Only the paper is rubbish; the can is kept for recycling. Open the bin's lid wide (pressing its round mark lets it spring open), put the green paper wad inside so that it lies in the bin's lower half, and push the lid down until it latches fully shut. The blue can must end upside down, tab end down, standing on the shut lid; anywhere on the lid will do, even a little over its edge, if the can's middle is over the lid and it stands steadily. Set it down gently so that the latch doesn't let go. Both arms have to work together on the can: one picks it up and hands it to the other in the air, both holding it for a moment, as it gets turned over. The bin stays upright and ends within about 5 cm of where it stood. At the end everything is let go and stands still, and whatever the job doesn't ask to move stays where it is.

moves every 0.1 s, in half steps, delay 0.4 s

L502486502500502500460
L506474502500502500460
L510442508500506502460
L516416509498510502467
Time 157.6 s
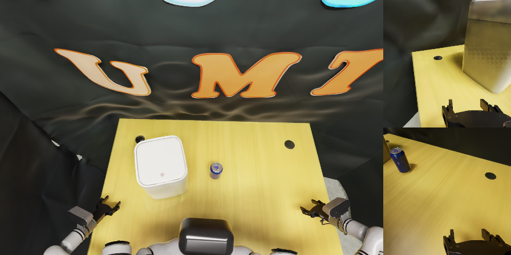C560 R635781299475582551589498546064e613719225 L402782305534558574592499460065e424741228

L519390511500514504479
L523378511500516506495
L525374513500518506500
L527374515500518506500e416440504
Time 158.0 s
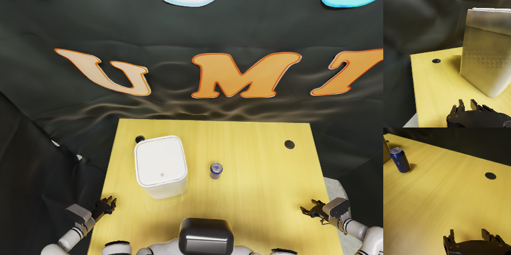C560 R635781299475582551589498546064e613719225 L404774306536558573591497458014e422739228

L543380516498524508500e414426506
L557388513496528510500
L581408516496538510500
L603426517496546510500
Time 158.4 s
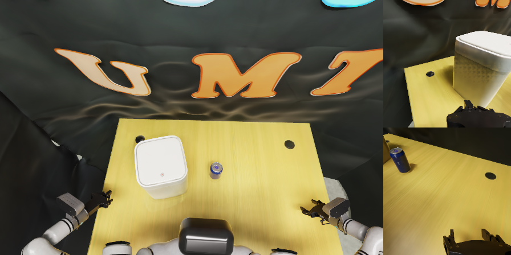C560 R635781299475582551589498546064e613719225 L410749309543559569586498449000e409733232

L617454517496548510500e459436568
L627474516496550510500e473444573
L613490513496544508500
L601494513498540508500
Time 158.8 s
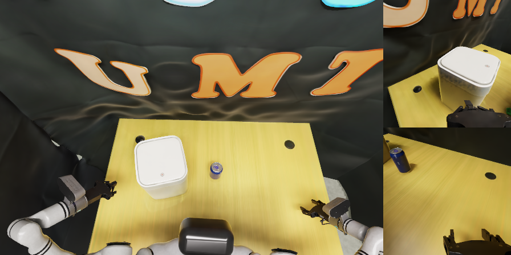C560 R635781299475582551589498546064e613719225 L424728312554563556573499431000e395719239

L568496509498526504500
L540494508500516502500
L518500505500506502500
L506500504
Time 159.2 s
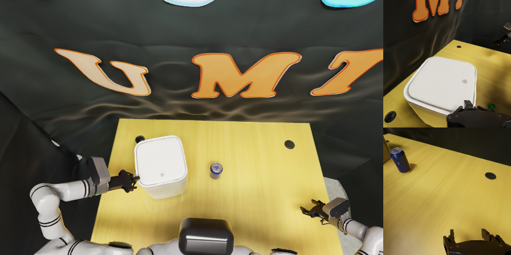C560 R635781299475582551589498546064e613719225 L448724315565568533546499411000e390709255

hold
hold
hold
L508502506
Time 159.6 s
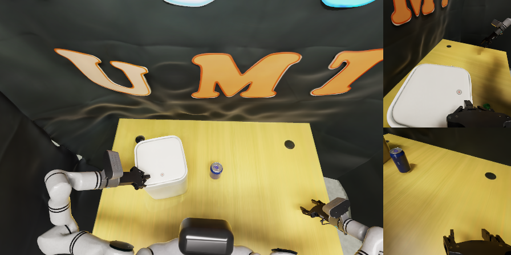C560 R635781299475582551589498546064e613719225 L456723316567569526537500407000e392707263

L518506509
L537512516
L551518524
L553522524
L549524522
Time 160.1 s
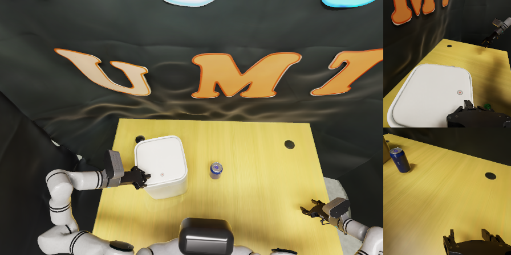C560 R635781299475582551589498546064e613719225 L457724317567570527537500407000e392707264

L531524513
L514522505
L504522502
L502520500
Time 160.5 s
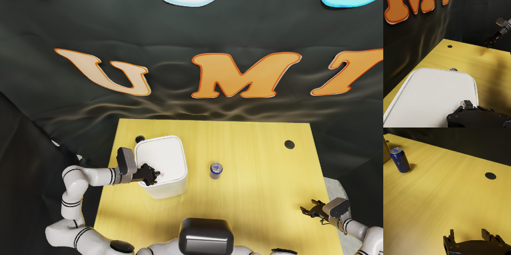C560 R635781299475582551589498546064e613719225 L466728321566570527537500407000e395710268

L502516500
L500512500
L498510498
L498508498
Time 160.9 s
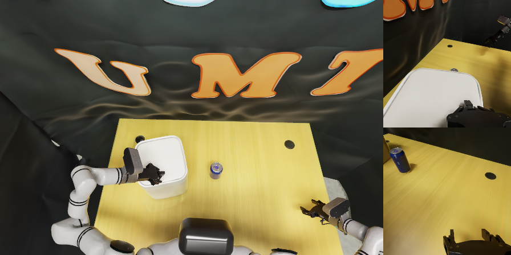C560 R635781299475582551589498546064e613719225 L469732322567570527537500407000e397713269

L498508496
L498508496
L496508496
L496508496
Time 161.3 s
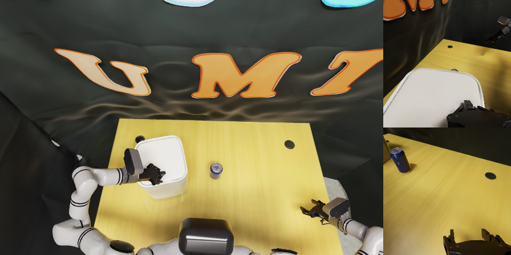C560 R635781299475582551589498546064e613719225 L470733323567569527537501407000e398714268

L496508496
L496508496
L496508496
L496508496
L496508496
L496508496
L496508496
L498494490
L499482486
L506450466498508506500
L512426447498516510500
L521428431497532524500
L526442417494544536500
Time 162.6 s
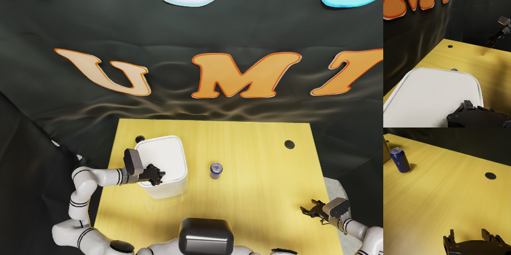C560 R635781299475582551589498546064e613719225 L470732322567569527538500407000e397712269

L541482426494540544540
L551524438492532552540
L551570444496526548540
L554596451498524538535
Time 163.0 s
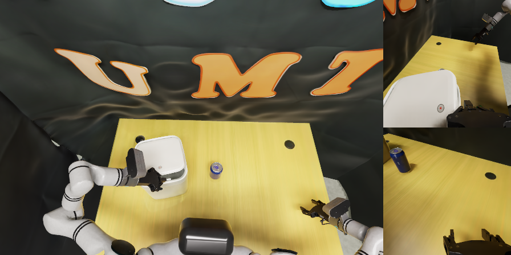C560 R635781299475582551589498546064e613719225 L473720309562578513522499403000e398698279

L542616456497520522522
L532622460500518506511
L524628463498514502500
L524628463496512502500
